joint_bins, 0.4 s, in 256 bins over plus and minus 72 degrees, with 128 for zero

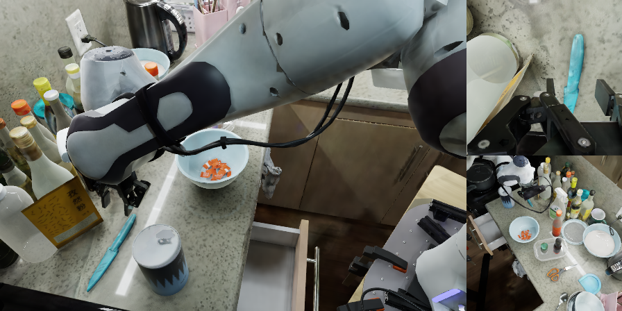R joints 46 35 -20 -96 32 137 -105, 611 375 92, 6 22 -97, -90 -41 -15, 48. Camera 178 492 666, 44 -50 -74, -75 -66 0

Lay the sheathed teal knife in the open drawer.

127 128 129 128 127 128 129 138
